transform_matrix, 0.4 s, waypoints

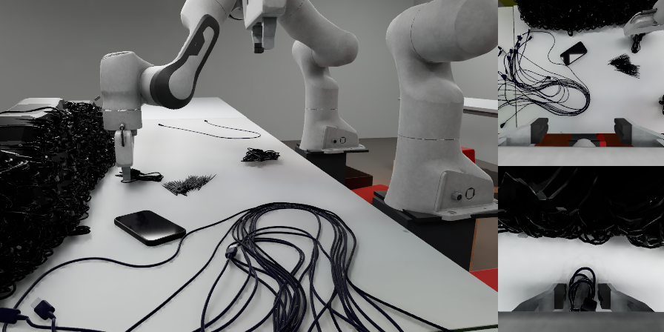R 611 24 20, 0 1 -100, 11 -99 -1, 37. L 329 310 307, 0 3 -100, -2 -100 -3, 78. Camera 468 1012 261, -16 -96 -23, -99 16 0
right matrix: 0.994 0.110 -0.001 0.611 0.110 -0.994 0.012 0.024 0.001 -0.012 -1.000 0.020; gripper: 0.037
left matrix: 1.000 -0.024 -0.001 0.329 -0.024 -0.999 0.026 0.310 -0.002 -0.026 -1.000 0.307; gripper: 0.078

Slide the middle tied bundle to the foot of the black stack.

right matrix: 0.995 0.101 0.002 0.614 0.101 -0.995 -0.002 0.024 0.002 0.002 -1.000 0.023; gripper: 0.049
